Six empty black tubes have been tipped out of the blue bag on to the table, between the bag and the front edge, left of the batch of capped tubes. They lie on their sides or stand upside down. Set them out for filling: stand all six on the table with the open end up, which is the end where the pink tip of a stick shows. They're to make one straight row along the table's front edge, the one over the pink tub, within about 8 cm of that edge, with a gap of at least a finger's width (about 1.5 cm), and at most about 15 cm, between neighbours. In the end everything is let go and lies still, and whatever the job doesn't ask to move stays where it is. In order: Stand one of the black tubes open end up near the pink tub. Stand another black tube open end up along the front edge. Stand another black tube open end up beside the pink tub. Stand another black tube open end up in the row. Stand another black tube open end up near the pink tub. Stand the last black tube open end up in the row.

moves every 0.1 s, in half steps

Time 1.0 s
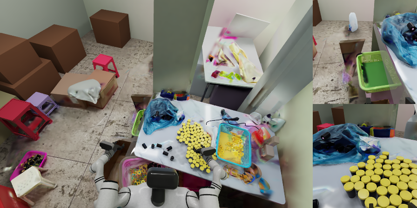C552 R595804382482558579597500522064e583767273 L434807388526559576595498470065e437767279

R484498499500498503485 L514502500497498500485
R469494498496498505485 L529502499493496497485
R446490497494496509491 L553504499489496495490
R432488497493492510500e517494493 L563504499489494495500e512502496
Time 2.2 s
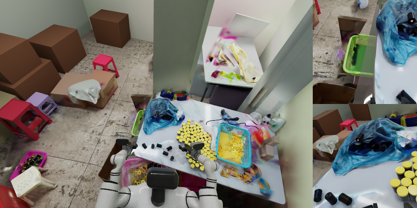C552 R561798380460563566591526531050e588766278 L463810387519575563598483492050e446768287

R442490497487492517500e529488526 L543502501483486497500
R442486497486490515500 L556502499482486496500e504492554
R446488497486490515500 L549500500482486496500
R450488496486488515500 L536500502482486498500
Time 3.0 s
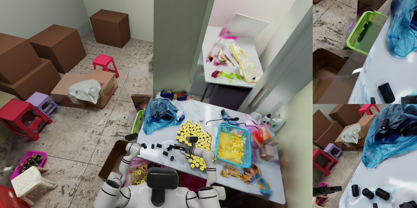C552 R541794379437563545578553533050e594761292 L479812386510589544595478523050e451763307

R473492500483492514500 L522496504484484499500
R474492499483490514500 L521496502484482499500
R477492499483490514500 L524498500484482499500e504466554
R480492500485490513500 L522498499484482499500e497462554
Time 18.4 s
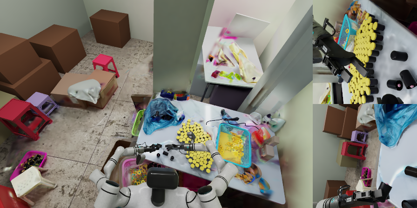C552 R531794375414547518549587505049e610737311 L515803378586540530463591484029e425757306

R502498503483510504500 L500502500588540530490e519514489
R501498502494504502500e499506496 L505500497588542530490
L500502497585540530490
L500500500585540530490
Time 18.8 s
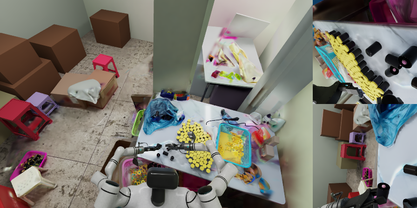C552 R531793375414547519548588499049e610737311 L515803378586540530450566556029e428759304

L500500500585540530490
L500502500568532523490
L502502499549522517490
L502500499523510508490
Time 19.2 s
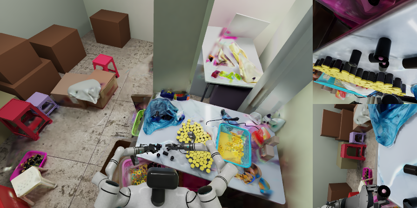C552 R531793375414547519548588499049e610737311 L515804378587540530458525587029e429760304

hold
hold
hold
R490504503
R481510504
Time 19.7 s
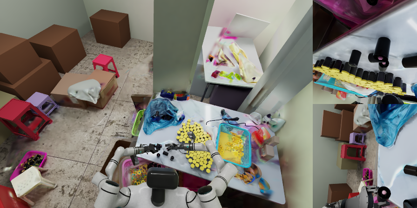C552 R530794376414547519548588499049e609738311 L515804378587540530458524588029e429760304

R459522507
R443532509
R458522503
R461520504
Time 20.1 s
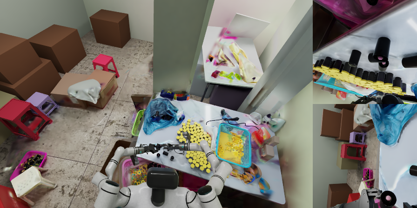C552 R522798378414547519548588499049e603741314 L515804378587540530458524588029e429760304

R453528509
R454522504
R468516503
R484510502502500499495
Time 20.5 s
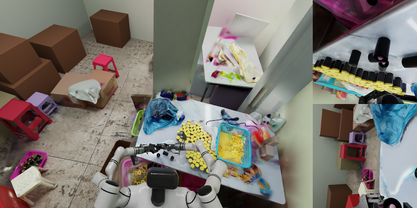C552 R515802379414547519548588499048e598743316 L515804378586540530458524588029e429760304

R492504499502500499495 Le492494506
R498502497499500498460 Le492494506
R500504497499500498460
R502502499500500500468
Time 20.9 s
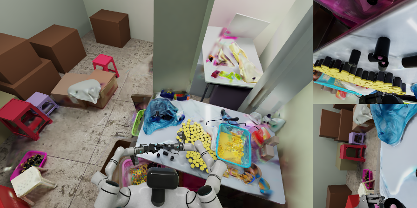C552 R514802379414547520548588499029e598743316 L515803378586540530458524587029e428759304

R500502497500500500472
R500502500500500500472 L500500500500500500522
R500502500500500500472 L500500500500500500522
R511498502502498499490 L487498495500500500519
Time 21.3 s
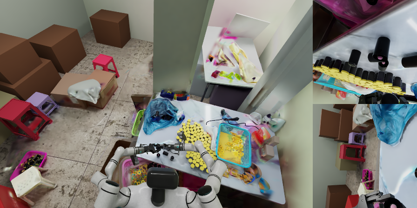C552 R515803379414547519548588499029e599743316 L515803378587540530458524588046e427759304

R521492505 L475498489500502503505
R546496499509496496490 L472502488499500506500
R563504485517492490490 L477506489499500508500
R548506488510494493490 L484508492
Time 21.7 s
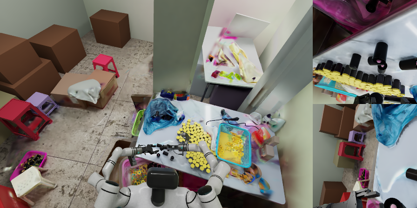C552 R523803377415549519551585508029e603742314 L511803376585543530458523588049e424758303

R543512481514492492490 L505512504497498507500
R550514470522486489490 L526518509497498510500
R546516475515492490490 L527512507500502507500
R544514479516490488490 L527512507501502509500
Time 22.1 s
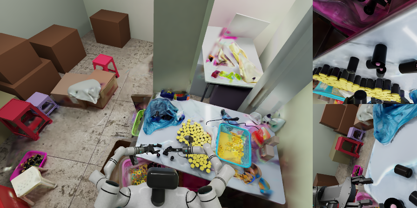C552 R532805372417553518556580523029e608741309 L514806378582548530456522587049e425757306

R549516472525484487490 L531520510498500511500
R555518470524482485490e523504467 L537516510498500514500
R550518470524482485490 L533516511498500514500
R540516474526480484490 L529512509500502514500
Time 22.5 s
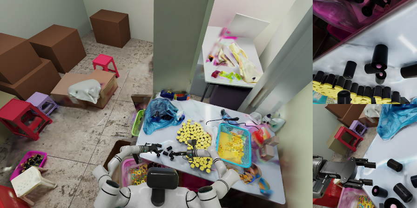C552 R541809366420558518559567545029e612741303 L520810380577557529453520586049e429755312

R539514475524482485490 L526514509499502513500
R536510482524480485490 L525510507499502513500
R534512483523480484490 L521510505498500514500
R528508485524480485490 L520510503499502513500
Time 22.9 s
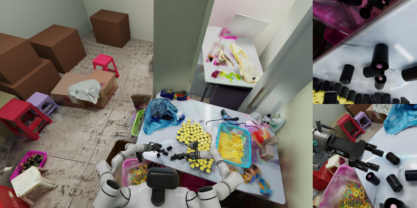C552 R548811362424563516557551565029e615740300 L524812382571564528451516586049e432753318

R527508486524478485490 L520508503499502513500
R525508490524478485490 L516510501498500514500
R520506490524478485490 L514508502498502514500
R520506490524478485490 L513508501498502514500
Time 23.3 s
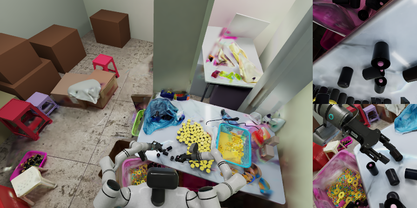C552 R552813359429568516548532582029e617738297 L527814383565571527450513585049e436750323

R519506492521478485490 L513506501498502514500
R512504496511488492490 L509504499499502508500
R510502497511486492490 L506504501499502506500
R511504495518480487490 L504508499
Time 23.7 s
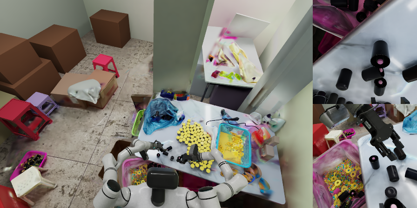C552 R554813358432572515539518590029e618737296 L528815383561575526450511586049e439748326

R507502495513486491490 L506504498500500503500
R508504494513484491490 L502502496
R511506495518478487490 L502502496
R511504495515480490490
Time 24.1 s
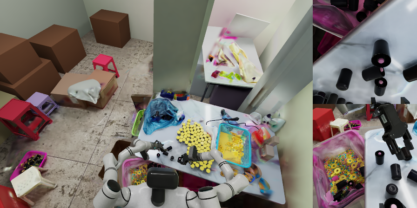C552 R556814357436575514527505596029e619736296 L528815383560576526449511586049e440748326

R509504496511484492490
R506502498507492495490
hold
hold
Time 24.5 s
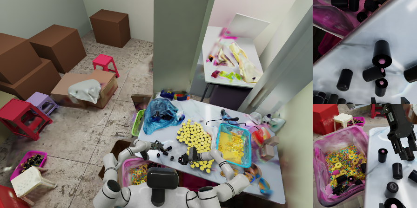C552 R557814356437577514522500598028e619736296 L529815383560576526450511586049e441748326

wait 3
R500516500 L505508504
R500530500 L512516506
R496550498 L531532510
R496562501 L544546513
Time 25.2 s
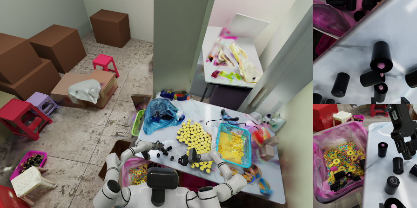C552 R558822357438577514522499598028e617739296 L531821385559576526449510586049e446748327

R494540499 L535528507
R492522499 L535524507
R496520501 L538536515
R497514500 L536530509e559486510
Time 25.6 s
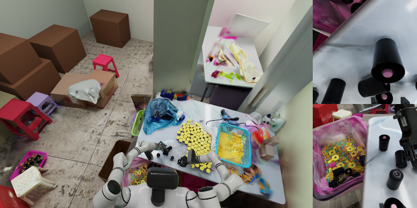C552 R557827357438577514522500598028e614742297 L537829387559576526450510586049e456748327

R496504501 L531514502e545484507
R496500501501498502514 L515504504500498500495
R497500500501498502512 L510500500499500498495
R500492500500500500520 L504498502500502500460
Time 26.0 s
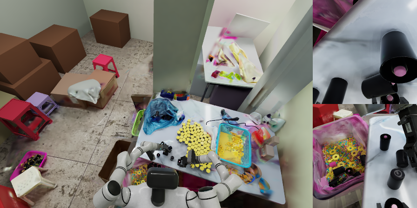C552 R557828356437577514521500598040e614742297 L540830388559576526450510586039e461746328

R503484500500500500512 L501498502499498498460
R514468500500500500507 L503486500499500498467
R519452499499502498500 L500476500499498498472
R504458512499504496500 L480462500495492496472
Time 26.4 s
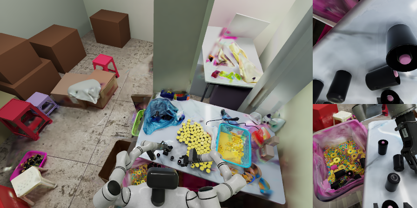C552 R559821357438577514523501597049e617739297 L541826387561576525448514584028e458746329

R488470521499504496500 L462456495489488495472
R474482526501504494500 L437468494484480492490e413492506
R468490528501504494500 L427478488480476490490e409496494
R478496518 L444492494487484495490
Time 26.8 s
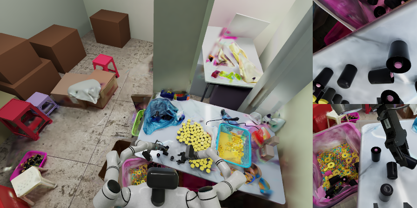C552 R554817362441579516527500596049e617736300 L531821384562575524439527574028e443746328

R477494516500500497500 L449490494485484493490
R474496519498504494500 L446484487478476486490
R469492522499504496500e485504523 L437488488475472486490
R472494520499502496500e485506520 L443490489473472487490
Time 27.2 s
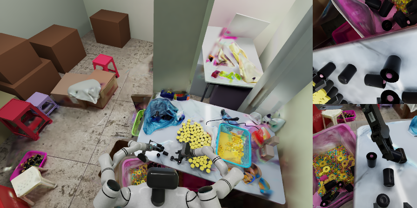C552 R549816366444581517530501595049e615736304 L521818380564573522431543558028e433747324

R474496516499502496500 L451488490473474487490
R476494515501504494500 L454488491475474486490
R482496513501504494500 L458490493473474487490
R483496514499502496500 L463492492473474487490
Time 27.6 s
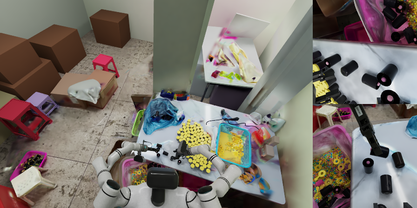C552 R545815369448583519534501594049e613735308 L513816378567571521427559534028e426748320

R487498512499504496500 L469490495473474487490
R485498510499504496500 L470492492472476488490
R489498508498504494500 L473492497472476488490
R489498508501504494500 L474494499472474488490
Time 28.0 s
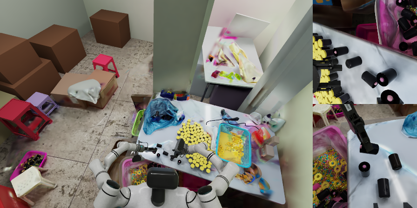C552 R542814371451585520538501592049e611734311 L507815376570569518429570507028e422748317

R490498507501502494500 L479494498473474487490
R492500506499502496500 L479494498475476489490
R492500503 L486496500484486494490
R497502500 L488494501483486493490
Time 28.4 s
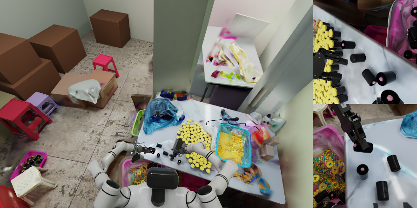C552 R541814372453586521540500592049e610733313 L505815375572567517434574485028e421748315

R497500500 L488494501476480490490
L490496503484486492490
L490496503484486492490
L488494501476480490490
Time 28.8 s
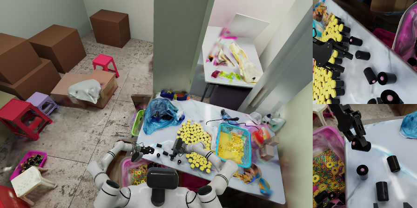C552 R541814372453586521540500592049e610733313 L503814375574565516442574466028e420748315

L490494500473478490490
L491494501474478491490
L494496502459464490490
L496496505445452488490e505506497
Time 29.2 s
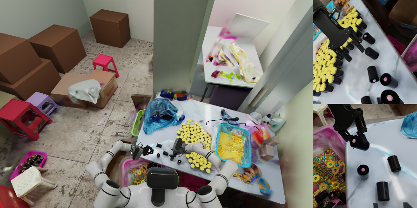C552 R541814372453586520540500592049e610733314 L501814374575564515459563434028e420748315

L498498504433442486490e506506498
L501500502424436483490
L500498500428438485490
L500496503432442487490
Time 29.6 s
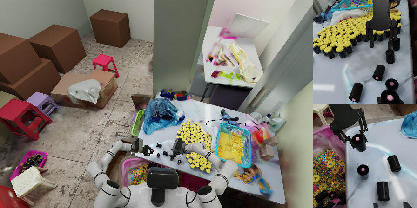C552 R541814372454586520540500592049e610733314 L502814374575564515505517402028e420748315

L498496504457462491490
L498498504477478495490
L500498503490490497490
L500496503
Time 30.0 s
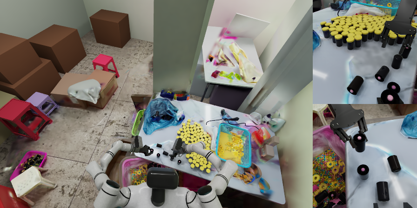C552 R541814372454586520540500592049e610733314 L502814374575564515520500402028e420748315

L500496503
hold
L497498502
L497498502
hold
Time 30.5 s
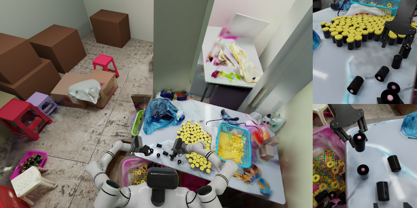C552 R541814372454586520540500592049e610733314 L501814374575564515520500402028e420748315

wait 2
R495510503499502498500 L501514502
R491520504 L501530502
R477540509 L504550499
R468556513 L507558500
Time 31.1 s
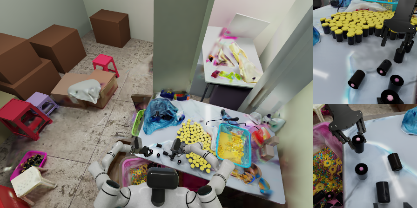C552 R539820373455587520540500591049e606736315 L500821375575565516520501402028e423750315

R473538507 L508540497
R473534507 L509520496
R473546514 L507518500
R473542507 L504514499
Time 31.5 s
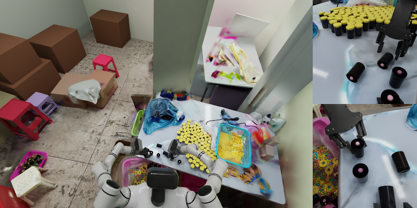C552 R534829375455587520540500592049e600741317 L501827375575565516520501402029e427752315

R477524506 L506504498
R488512504500500500494 L504500499499500498514
R493504500500500500494 L503500498499500498512
R497500502501500502460 L500492497499500498520
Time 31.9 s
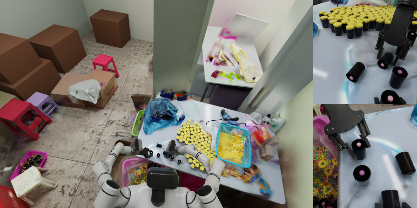C552 R532832376455587520540500592038e597742318 L501827375575564515520500402040e427752315

R500498503501500502460 L497486495499500498512
R498486501500502503468 L480466497494496499507
R498474501500502503472 L469446495486494498500
R501482502501500502472 L474466499492496499500
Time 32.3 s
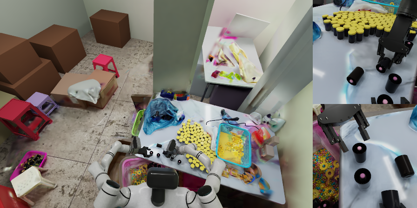C552 R531829376454586520540500592028e598742317 L498819374576563514523494403049e422749315

R495468503503502510472 L487448507485492496500
R486448505502504520490 L497414507473486493500
R483452507502504523490 L502406516475488493500
R482466503500504524490 L502424513479490495500
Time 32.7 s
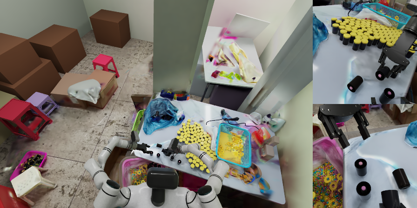C552 R528821377443579522541504591028e601742315 L498804375578562510531475408049e418743318

R478470501500504527490 L507428513482490496500e496476518
R486482500500504517490 L504452509490494497500e500488510
R477476502499504523490 L502464506486492498500
R465460506501502536490 L503456505473486497500
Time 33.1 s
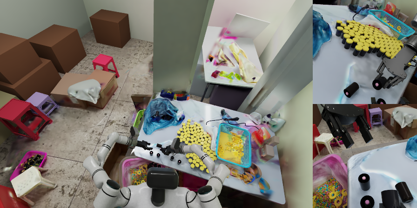C552 R524815377431568524541509591028e601746311 L499794377579561508537462415049e417740321

R465462503500504537490 L503464508478486496500
R470470499498504531490 L501486504483488497500
R476474500497502524490 L497500500484488499500
R484482502499502516490 L497502500490492500500
